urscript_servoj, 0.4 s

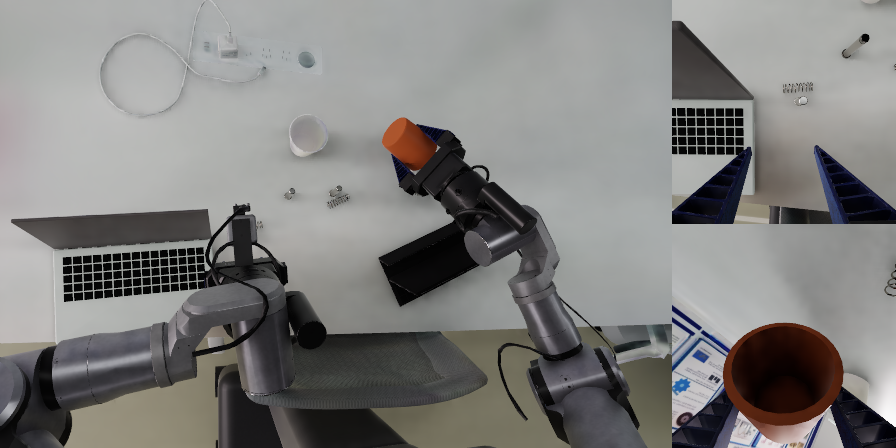R joints -27 -32 22 -85 -35 35 49, 553 -168 99, 72 27 -64, -66 53 -53, 76. L joints -46 58 -59 -133 38 91 4, 316 169 123, 37 3 -93, 9 -100 0, 64. Camera 292 202 912, 11 -25 -96, -3 -97 25
servoj([-0.4669, -0.5578, 0.3767, -1.4795, -0.6119, 0.6102, 0.8516]) # right
rq_move(68) # right
servoj([-0.7976, 1.0045, -1.0290, -2.3219, 0.6664, 1.5799, 0.0663]) # left
rq_move(97) # left

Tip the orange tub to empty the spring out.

servoj([-0.5592, -0.7188, 0.5196, -1.4089, -0.7798, 0.5102, 0.5769]) # right
rq_move(96) # right
rq_move(96) # left
